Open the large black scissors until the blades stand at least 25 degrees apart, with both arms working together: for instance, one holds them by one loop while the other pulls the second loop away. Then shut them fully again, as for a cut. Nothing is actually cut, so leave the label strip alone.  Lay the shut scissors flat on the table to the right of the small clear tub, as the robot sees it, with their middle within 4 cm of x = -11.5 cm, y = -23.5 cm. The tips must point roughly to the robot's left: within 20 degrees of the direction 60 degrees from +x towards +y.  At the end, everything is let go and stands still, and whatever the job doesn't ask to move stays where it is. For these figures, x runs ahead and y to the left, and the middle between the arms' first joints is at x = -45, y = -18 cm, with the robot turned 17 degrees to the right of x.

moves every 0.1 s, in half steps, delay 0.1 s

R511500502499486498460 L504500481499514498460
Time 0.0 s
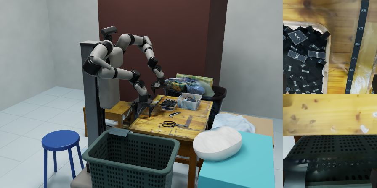C519 R501671641498600499593501462089e433583611 L535671730501600501406500533089e504583798

R524500502499472496460 L507502463499526498460
R535500502498458494460 L511502444497540499460
R542502503497448493470 L520504441499546496471
R550504507499440492487e517488506 L521508430498554494487e530500461
R553506505501436491500e523492504 L520510422496560495500e534504455
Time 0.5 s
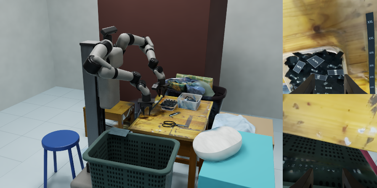C519 R508672643503600500600497500025e434582611 L537672717503600499424503565026e508585792

R563506504500430489500 L525510414496564495500
R566510509502428489500 L530512410496566495500
R564520510505428490500 L527522407494566496500
R559528514505426492500 L522528406493566498500
R555536515506430493500 L518538412496564500500
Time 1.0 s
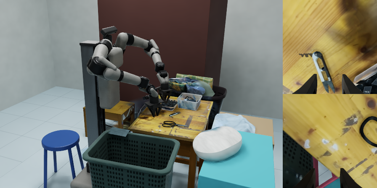C519 R523676644510599507579488560025e443586612 L542675694503600491474509596026e517590779

R556538519508432493500 L517542414496560501500
R553540521509438495500 L514542420494554502500
R545542522509444496500 L513540422494550502500
R536536523510454498500 L507538435494542502500
R531534520508460499500 L504534443495534504500
